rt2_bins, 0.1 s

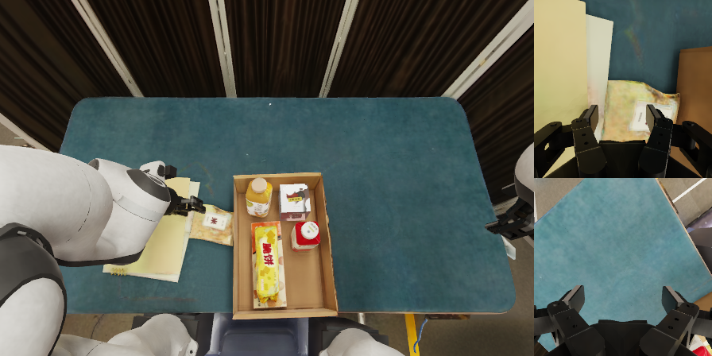R 332 -458 321, 0 0 -100, -85 53 0, 85. L 349 220 46, 4 -41 -91, 10 -91 41, 55. Camera 154 -7 870, 36 2 -93, 7 -100 1

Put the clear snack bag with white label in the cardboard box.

0 128 128 128 128 128 128 0 128 127 126 128 128 128 91
